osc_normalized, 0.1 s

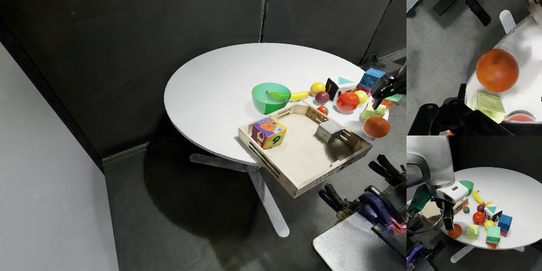R 360 -174 115, 0 0 -100, 66 75 0, 88. Camera 145 538 554, 66 -25 -71, -42 -90 -8

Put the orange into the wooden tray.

[0.011, -0.001, -0.059, -0.001, 0.001, 0.005, -1.00]
